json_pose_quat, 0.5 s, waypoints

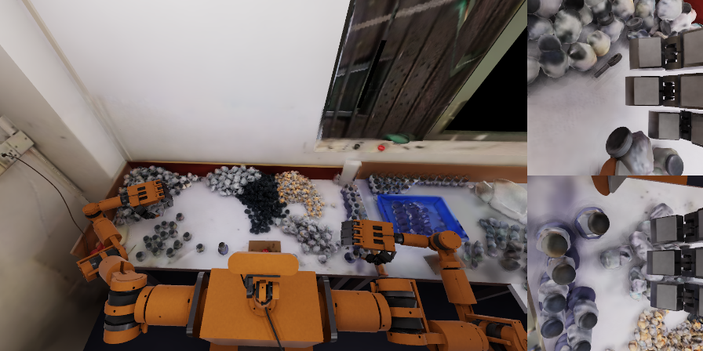R 283 -437 137, 5 -18 -98, -87 -50 5, 55, tips -132 -50 134, -156 -113 132, -132 -140 130, -109 -166 117. L 504 585 85, -3 22 -98, 96 -26 -8, 25, tips -137 60 127, -140 111 120, -94 117 120, -71 141 109. Camera -122 -3 1133, 65 1 -76, 3 -100 1
{"right": {"position": [0.283, -0.437, 0.137], "rotation": [0.064, 0.862, -0.498, 0.065], "gripper": 0.055, "thumb": [-0.132, -0.050, 0.134], "index": [-0.156, -0.113, 0.132], "middle": [-0.132, -0.140, 0.130], "ring": [-0.109, -0.166, 0.117]}, "left": {"position": [0.504, 0.585, 0.085], "rotation": [0.095, -0.792, -0.600, -0.055], "gripper": 0.025, "thumb": [-0.137, 0.060, 0.127], "index": [-0.140, 0.111, 0.120], "middle": [-0.094, 0.117, 0.120], "ring": [-0.071, 0.141, 0.109]}}

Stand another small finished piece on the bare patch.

{"right": {"position": [0.284, -0.437, 0.137], "gripper": 0.054, "ring": [-0.108, -0.166, 0.117]}, "left": {"position": [0.531, 0.468, 0.107], "rotation": [0.179, -0.790, -0.501, -0.303], "gripper": 0.024, "thumb": [-0.136, 0.060, 0.127]}}
